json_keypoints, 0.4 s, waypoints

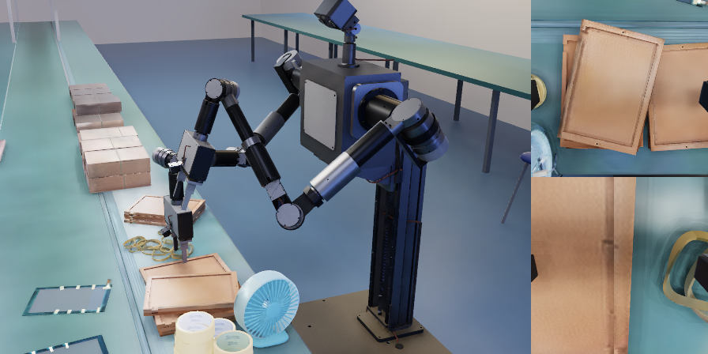R 608 -5 48, 0 0 -100, 7 -100 0, 82. L 645 222 317, 34 0 -94, -1 -100 0, 82. Base. Head 0 49. Camera 935 1629 894, -33 -88 -34, -94 35 0
{"right": {"points": [608.7, -4.8, 168.3, 604.7, 46.3, 48.4, 612.1, -55.4, 48.2]}, "left": {"points": [603.4, 222.2, 429.4, 644.3, 171.2, 316.5, 644.9, 273.2, 316.8]}, "base": [0.0, 0.0, 0.000], "head": [0.000, 0.850]}

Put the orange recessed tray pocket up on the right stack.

{"right": {"points": [608.2, -2.6, 164.9, 606.4, 21.3, 45.2, 609.6, -23.4, 44.7]}, "left": {"points": [603.5, 222.1, 429.4, 644.4, 171.1, 316.5, 645.0, 273.1, 316.8]}, "base": [0.0, -0.1, -0.001]}
